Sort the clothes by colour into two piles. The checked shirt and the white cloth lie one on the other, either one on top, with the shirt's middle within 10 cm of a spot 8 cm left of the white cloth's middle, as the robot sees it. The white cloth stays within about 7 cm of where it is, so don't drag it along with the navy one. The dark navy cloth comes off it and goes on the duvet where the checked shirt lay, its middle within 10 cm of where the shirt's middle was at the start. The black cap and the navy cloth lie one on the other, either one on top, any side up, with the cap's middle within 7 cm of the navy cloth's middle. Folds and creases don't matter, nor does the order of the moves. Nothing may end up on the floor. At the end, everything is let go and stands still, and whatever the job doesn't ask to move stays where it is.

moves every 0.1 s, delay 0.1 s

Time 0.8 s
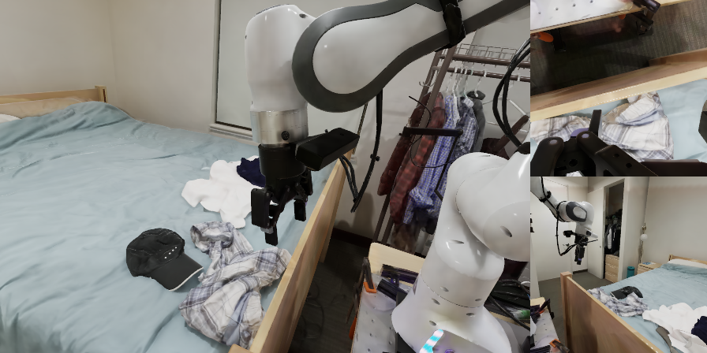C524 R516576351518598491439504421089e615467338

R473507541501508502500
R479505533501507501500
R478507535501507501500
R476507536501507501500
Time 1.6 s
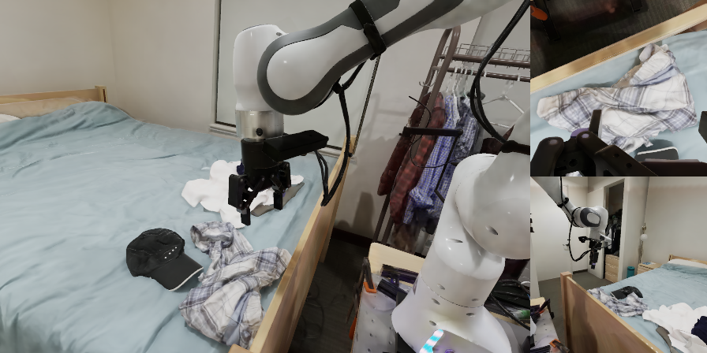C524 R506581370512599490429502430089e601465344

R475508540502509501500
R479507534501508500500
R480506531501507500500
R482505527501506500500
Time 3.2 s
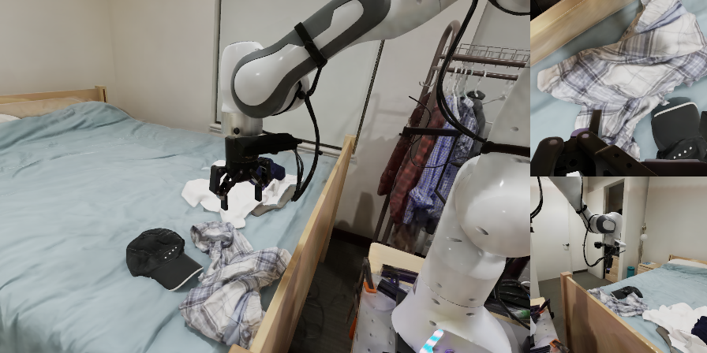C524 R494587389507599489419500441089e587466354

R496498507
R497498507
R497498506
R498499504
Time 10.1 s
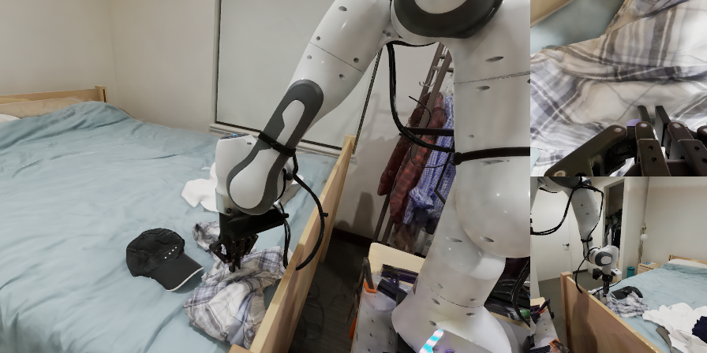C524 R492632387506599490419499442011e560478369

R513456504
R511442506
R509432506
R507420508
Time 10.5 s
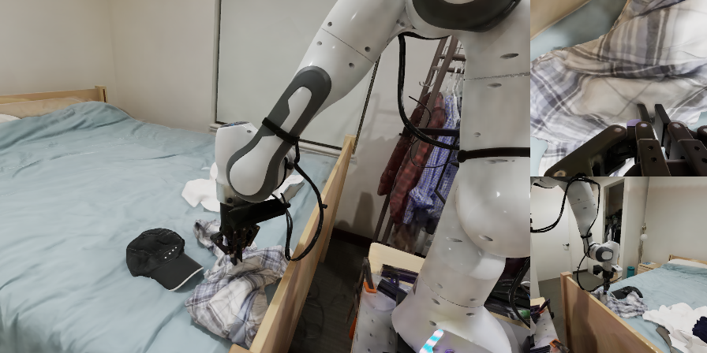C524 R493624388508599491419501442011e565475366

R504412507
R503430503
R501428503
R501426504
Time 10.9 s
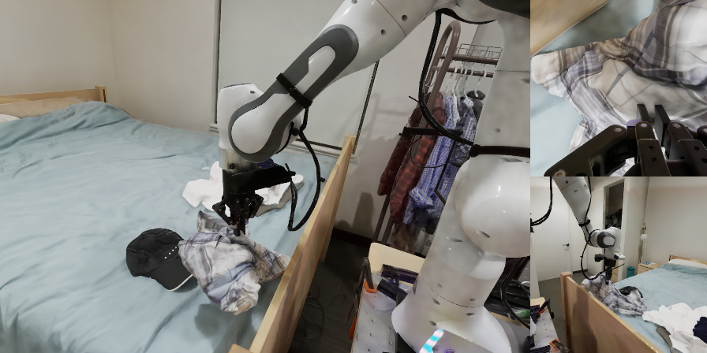C524 R494604391508599492418502443011e577469360

R497419512
R494413520498499502491
R491419530498496503491
R490428538498493503491
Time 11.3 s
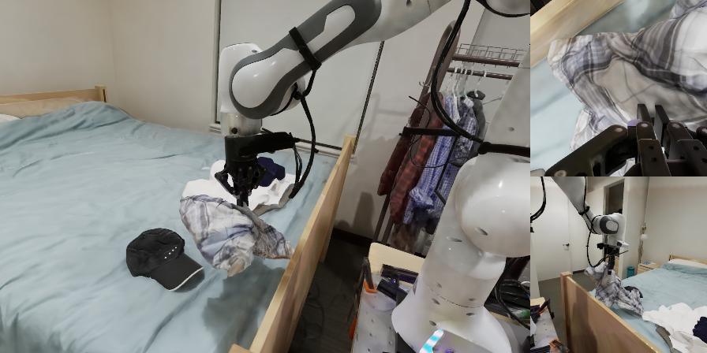C524 R494585396509599492417503445010e585466356

R490445540499484503491
R490459540499477502491
R490471541500473502491
R488478543501472502491
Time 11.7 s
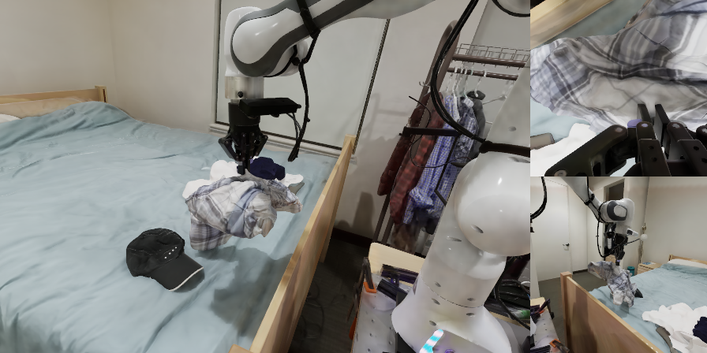C524 R493571409507600493424500435010e587466356

R488483535500477501491
R488486538500479501491
R487487541501479501491
R487487544501479501491
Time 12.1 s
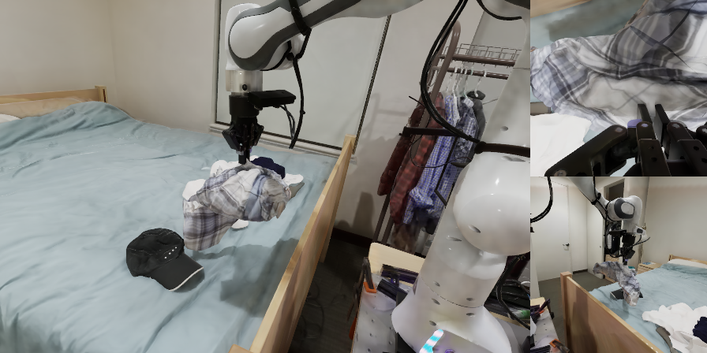C524 R492569420507600495439500421010e584467360

R487486547501478502491
R486486548501477502491
R486486547501478502491
R485487548501478502491
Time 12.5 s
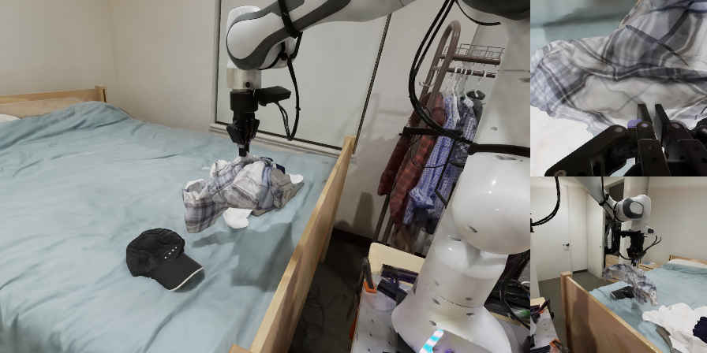C524 R491568434506600498454501411010e579469365

R484487549501477502491
R484487548501477502491
R484486549501477502491
R484486550501477502491
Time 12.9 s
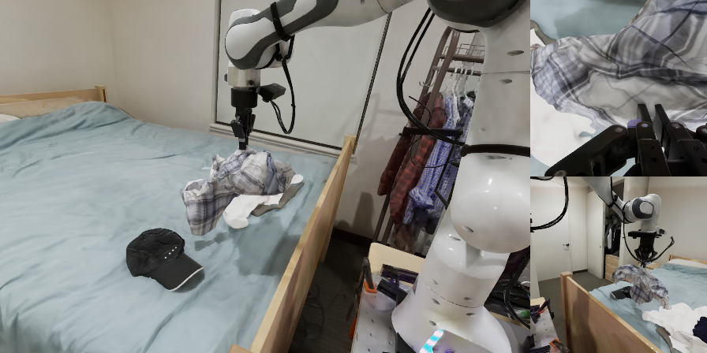C524 R490568447505600500472502404010e575472371

R485486549501478502491
R485486550501478502491
R485486550501477502491
R484486549501478502491
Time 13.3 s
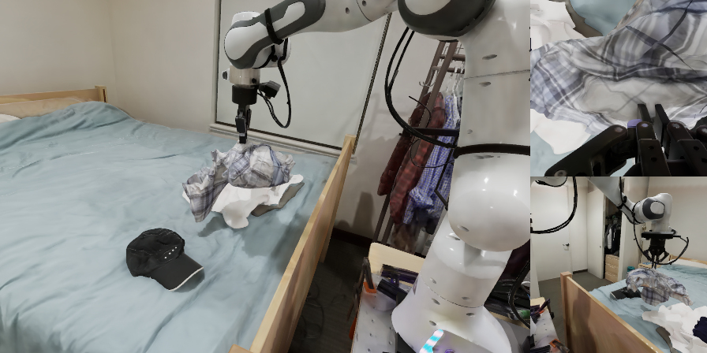C524 R489568462503600502490503401010e570476378

R483485549501478502491
R482485550501477502491
R482485549501477502491
R482487550501476503491
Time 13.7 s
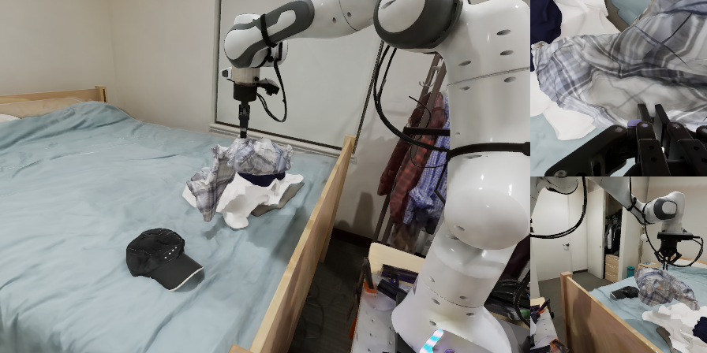C524 R488568476502600504509504400010e566482386

R482489551501474503491
R482489539501478503491
R483494536501478504491
R483498535501477504491
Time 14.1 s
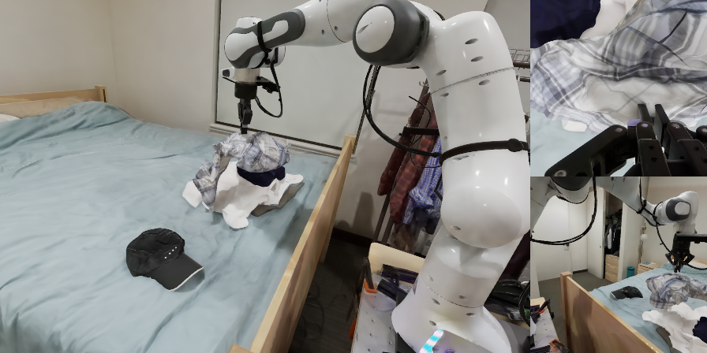C524 R487569491500600506531505405010e562490395

R486507534500481504491
R489515534500487503491
R490518530500492503491
R491524523500494503491
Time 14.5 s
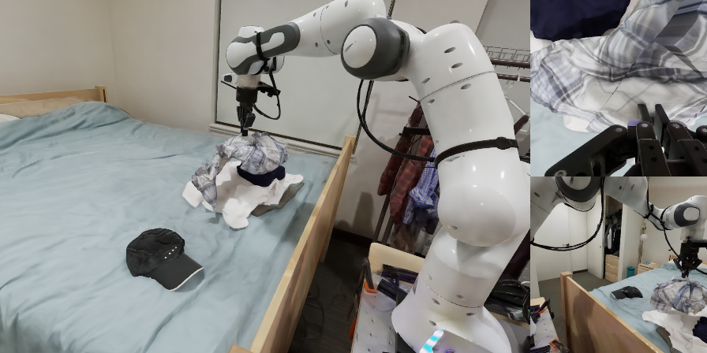C524 R488574499499600506541506409010e561496400

R491528518500495504491
R491526514501495504491
R492528512501495505491
R493529510501495505491
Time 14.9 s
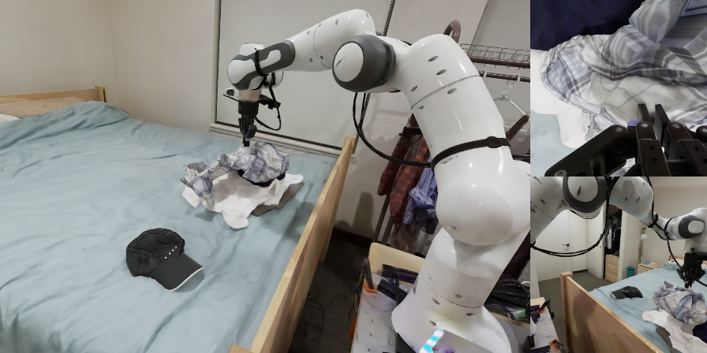C524 R490586504501600505542504409010e560502405

R494527508501496505491
R496529507502496505491
R496529506502496505491
R495521506502496505491
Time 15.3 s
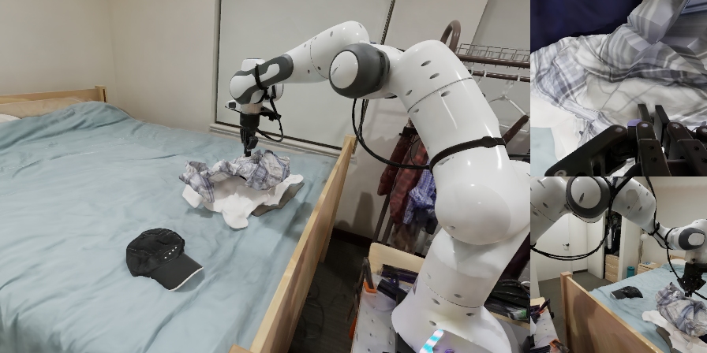C524 R492597506501600504543503410010e559505407

R495519507502496505491
R494517508503497505491
R494517510503497505491
R493511510503497505491
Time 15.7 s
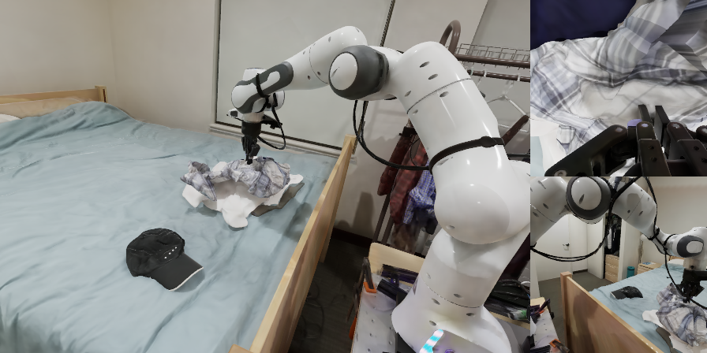C524 R494604505501600503544502410010e560506408

R493509511504498506491
R494508511504498506491
R494508511503498505491
R495507510503498505491
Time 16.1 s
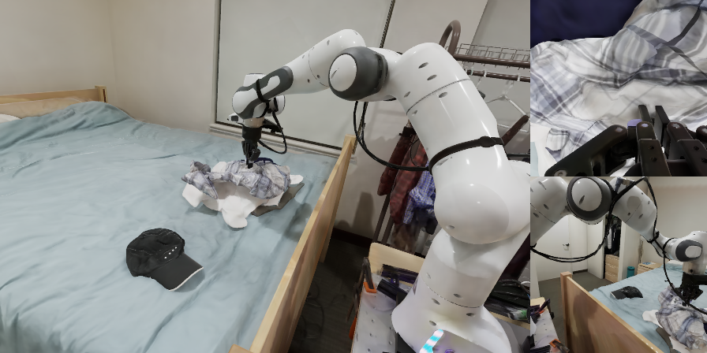C524 R495608505500600503545503410010e560507408

R495507511503498505491
R496508511503499505491
R496508511503499505491
R496506511503499505491
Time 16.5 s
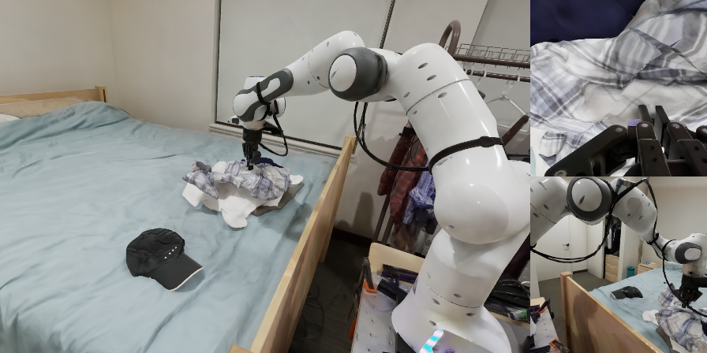C524 R495610504500600503545503411010e560507409

R495504511503499505491
R495502511503498505491
R495501510503498504491
R495500510502498504491
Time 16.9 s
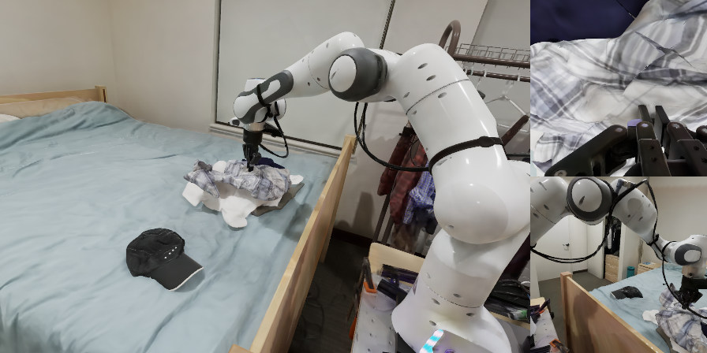C524 R495611505500600504544503411010e560507409

R495500509502498504491
R495500508502499504491
R495500507502499503491
R497500503
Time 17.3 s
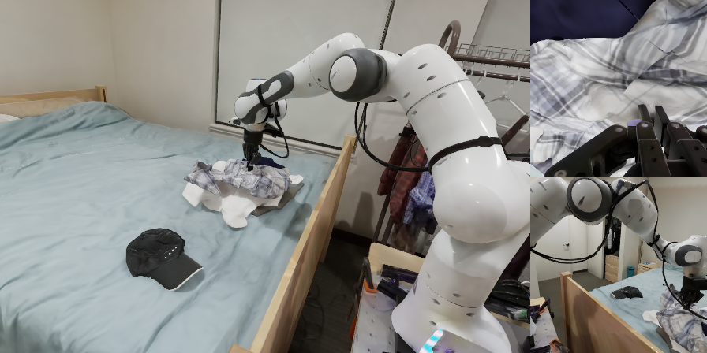C524 R495612507497600505545506411010e560507409

R497499500
R497499499
R498499499
R498499499
R498499499
R498499499
R498499499
R499499499
R499499499
hold
R499499499500500500540
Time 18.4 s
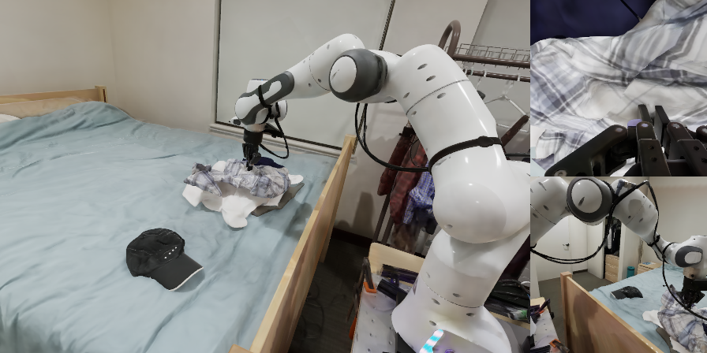C524 R494612508496600506546507411010e561508410

R499499499500500500540
R499499499499500500540
R502500498499500499531
R503501498499500499522
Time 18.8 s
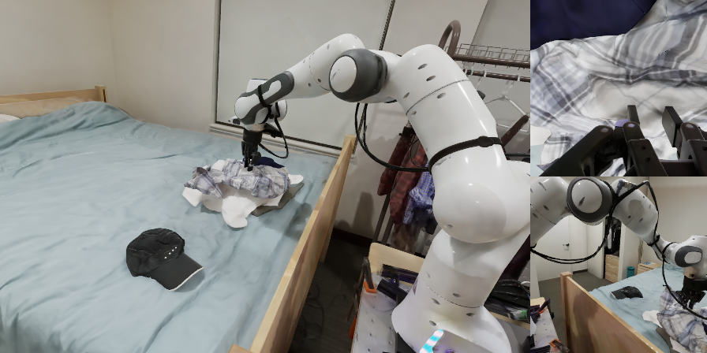C524 R493611508495600507545508411038e561508409

R503501497499500499513
R503501497
R503501497
R503500497
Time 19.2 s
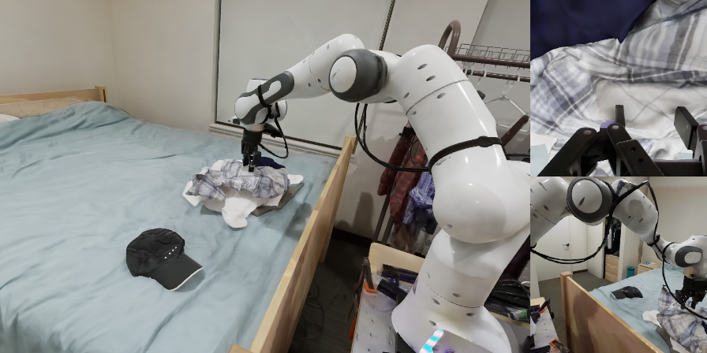C524 R493611508495600507545508411051e561508410

R503500497
R503500497
R503499497
R502499498
R502499498
R503481500499503499512
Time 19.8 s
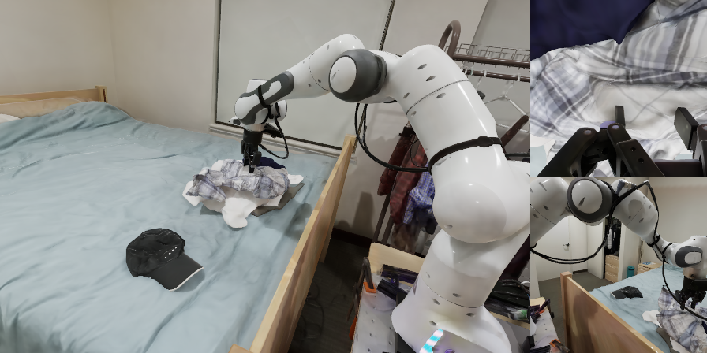C524 R494612508495600506545508411051e561508409

R504464501499506499512
R506442506500511500527
R505425510501515501519
R506431515501519503526
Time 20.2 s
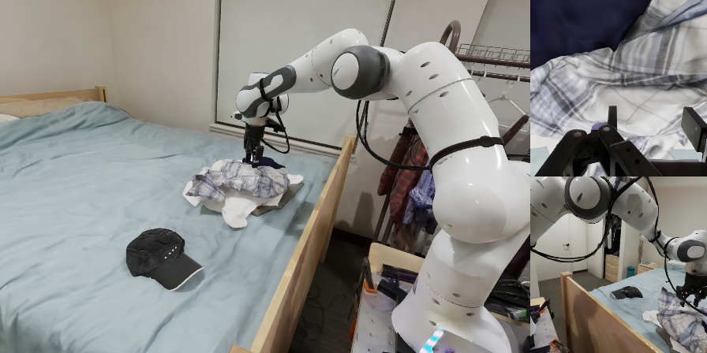C524 R496604508497600505541506409067e562505409

R507443518501522504517
R505465517502524506509
R503481516502526507500
R501490514502527508500
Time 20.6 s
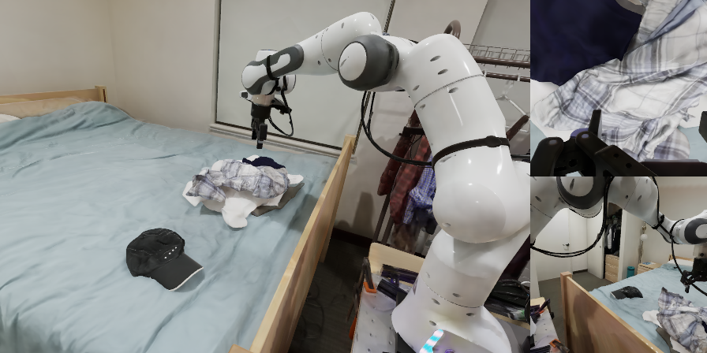C524 R500588512496600507523508403089e564501407

R500492515503528509500
R500492517504528509500
R501492517504528510500
R502492516505528510500
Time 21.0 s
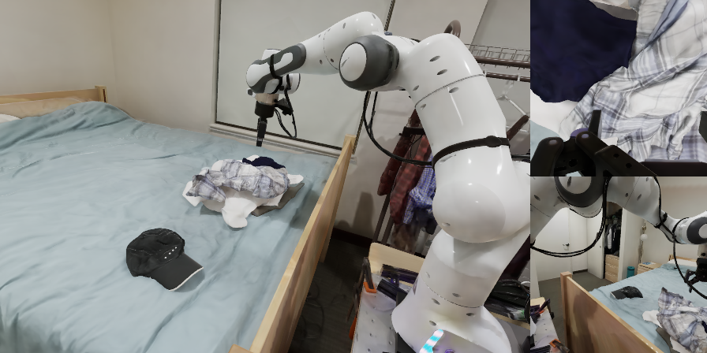C524 R502587516492599509496509400089e565500407

R503492516505528510500
R505493516505528510500
R505493516504528510500
R505494516504528509500
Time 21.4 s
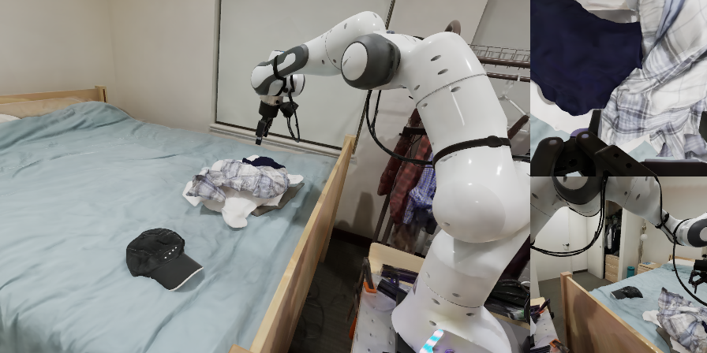C524 R504586521487598514470510405089e566499407

R505494516504528509500
R505494517505528509500
R504494517505528510500
R504494516505528510500
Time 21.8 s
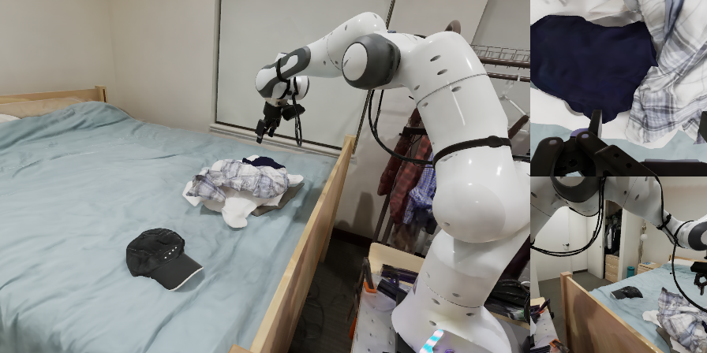C524 R508587527484597520445509417089e567499407

R504494516504528509500
R501494511504520507500
R500493510504519506500
R499494510504518506500
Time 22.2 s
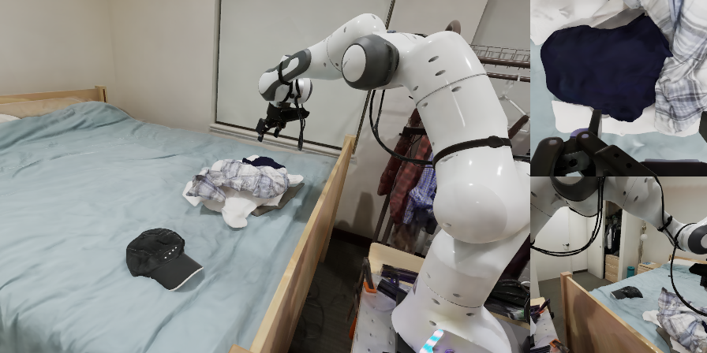C524 R510587531483595526427506432089e566499407

R500494510504518506500
R498494508504513505500
R498495509504512505500
R498495509504513505500
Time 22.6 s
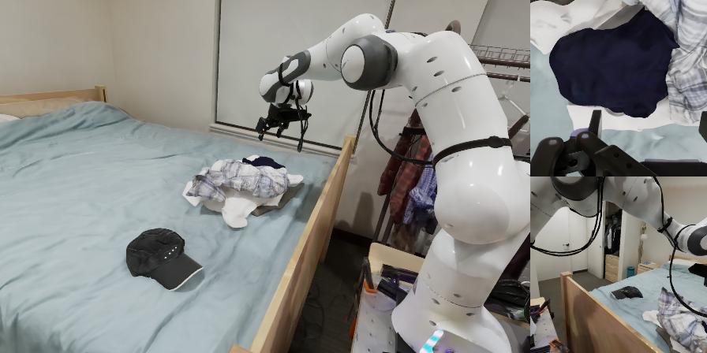C524 R512587533484594529418504443089e566499406

R498496510504514506500
R498496511504515506500
R497497509504511504500
R495497507503507503500
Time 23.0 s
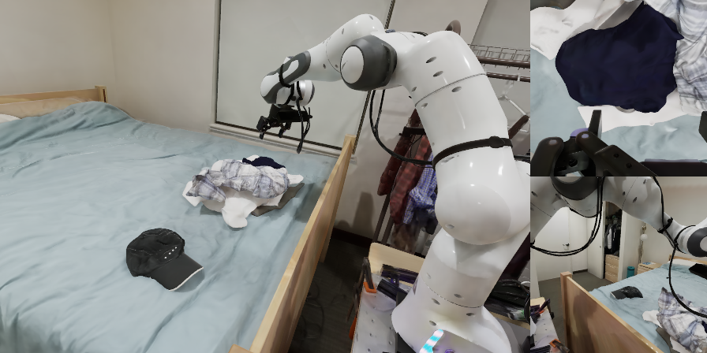C524 R514586535484593532412501453089e566499406

R493497505503504502500
R493497505503503502500
R493497505503503502500
R493497505503503502500
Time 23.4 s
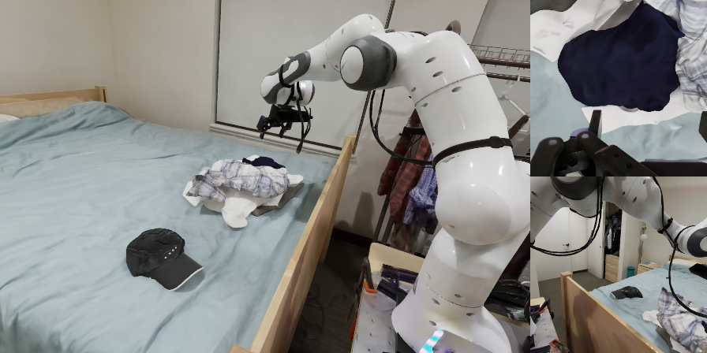C524 R514586535484593532411500455089e566499406

R494498504503502501500
R495499503
R498500502
hold
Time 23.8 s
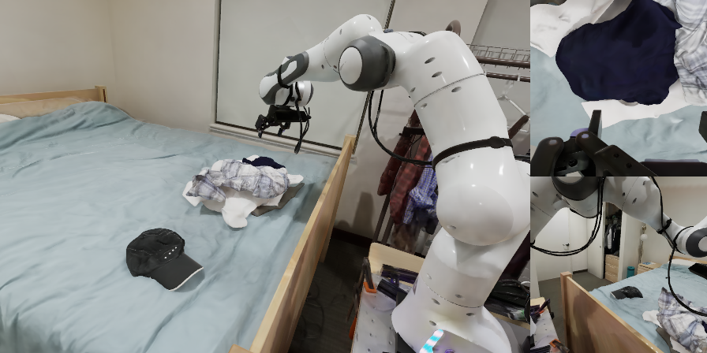C524 R512585536484592535410500457089e565499406

R501501501
R501500501
hold
hold
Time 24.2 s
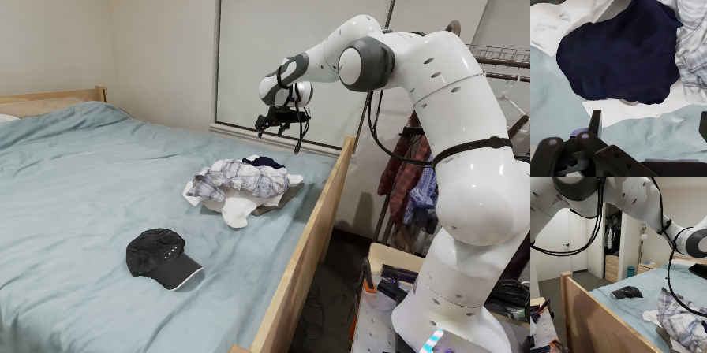C524 R512586536484592535410501457089e564499406

hold
R498513507501500501500
R496526515502500501500
R495529517
R494536522503500502500
R491538527504500503500
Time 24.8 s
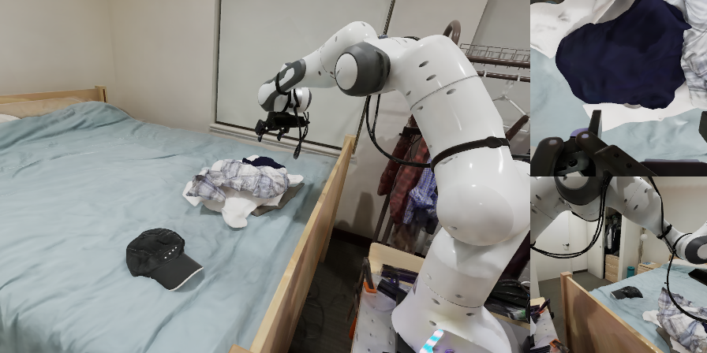C524 R512592538484592537409502458089e563503408

R490540530504500504500
R490531526503500503500
R490531527503500503500
R489530528503500504500
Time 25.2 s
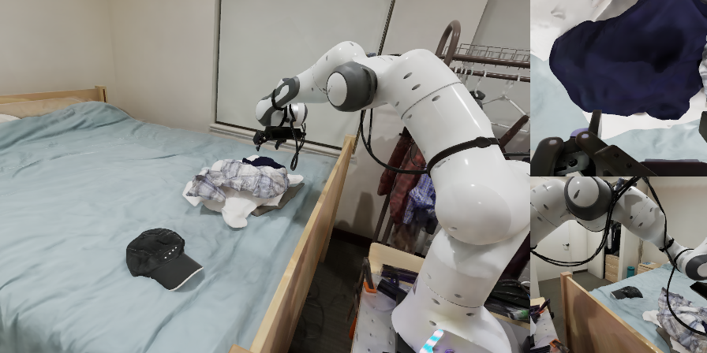C524 R511603543484590540409502459089e562512412

R489526526503500504500
R489526525502500504500
R490524523502500503500
R490520521501500503500
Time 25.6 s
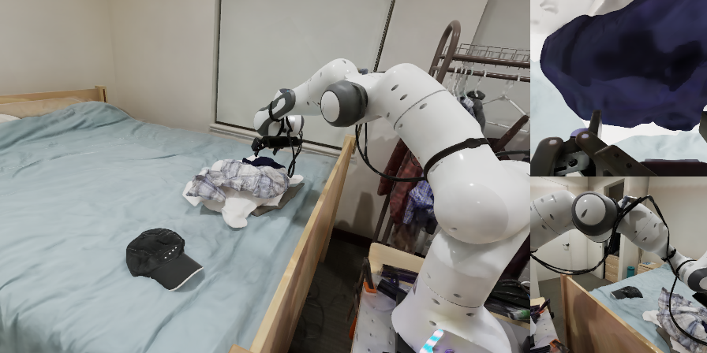C524 R510612548483589542409502459089e561521416

R491515517501500503500
R492512515
R493509513
R494508512
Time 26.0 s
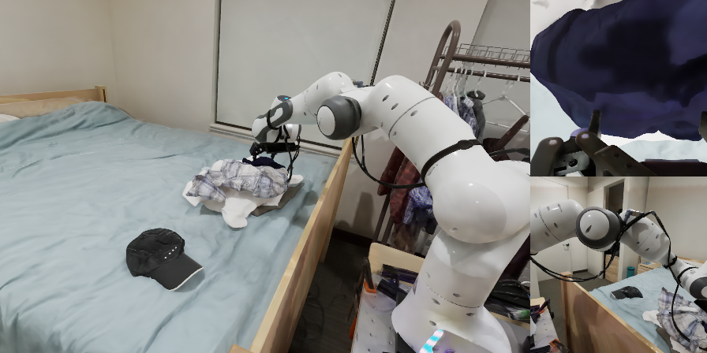C524 R508618552483588543409503459089e561529419

R495507511
R496507509
R496507507
R496507507
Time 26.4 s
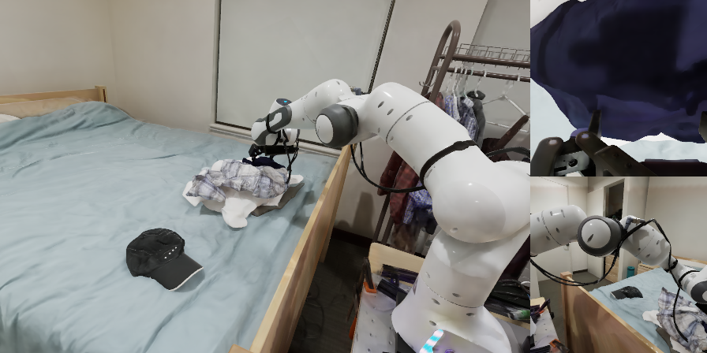C524 R507620554482588545409502459089e561534420

R497505505497500502460
R498503504497500501460
R499501503497500501460
R500502502497500501460
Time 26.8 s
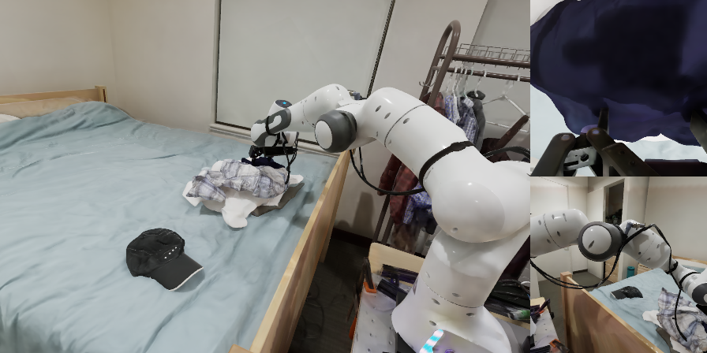C524 R506621555482587545409502459072e561537420

R502505501497500501460
R503506501497500501460
R505507501498500500460
R506507501498500500461
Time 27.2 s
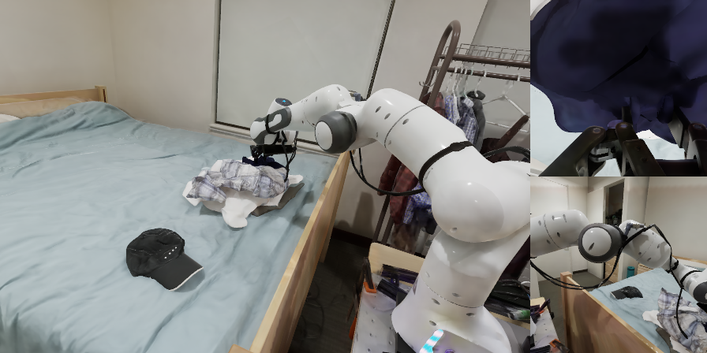C524 R505620555481588544409500459035e561538421

R504506499499500499470
R500507496499499499480
R497507494499499499489
R495506493499498499491
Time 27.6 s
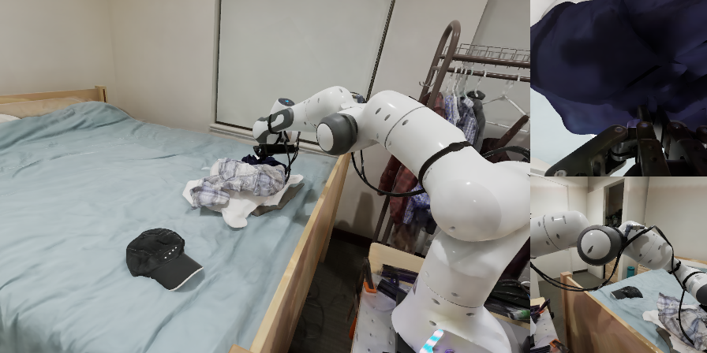C524 R507620557481588544408500460010e563539422

R495505493499498499491
R495505493499498499491
R495505494
R495505494
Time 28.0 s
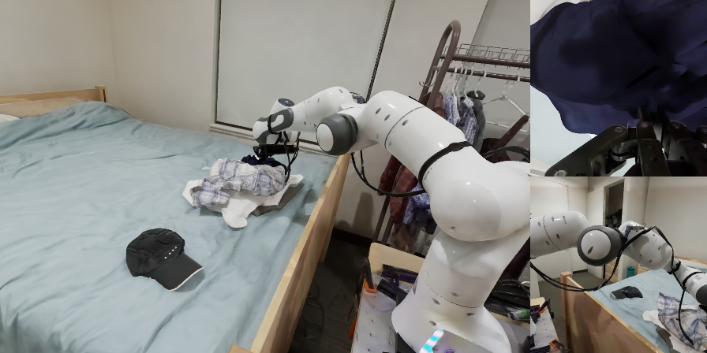C524 R507620557481588544408500460010e563540422

R496505494
R496505494
R496505494
R496505494
R496505494
R496505494
R496505494
R496505494
R496504494
R496504494
R496504494
R496504494
R496505494
R496505494
R496504494
R497495494
R497485493
R498471492
R498458492
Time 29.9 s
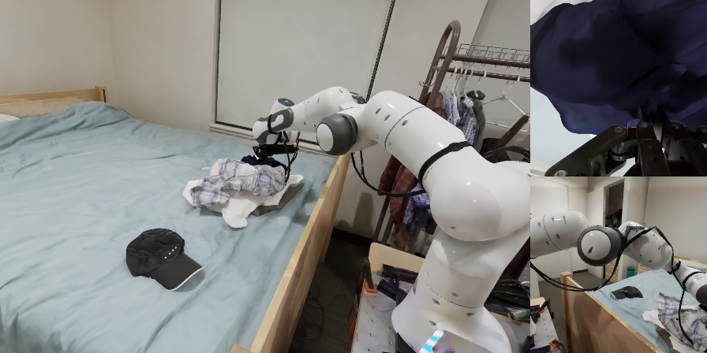C524 R507620557480588544408500460010e563539422

R499447490
R501440489
R503432485
R505427481
